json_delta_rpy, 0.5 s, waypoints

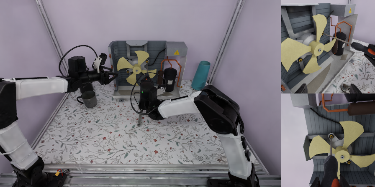R 441 -46 242, 100 -5 5, 5 4 -100, 28. L 456 142 278, 62 -76 -19, -77 -64 0, 60. Camera -176 -38 661, 77 4 -64, 4 -100 -1

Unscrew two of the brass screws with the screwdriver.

{"right": {"position": {"x": 5.3, "y": -2.3, "z": 1.2}, "rotation": {"roll": -19.1, "pitch": -0.2, "yaw": 0.7}, "grip": 0.00}, "left": {"position": {"x": -0.8, "y": -0.1, "z": 0.2}, "rotation": {"roll": -0.1, "pitch": 0.4, "yaw": 0.2}}}
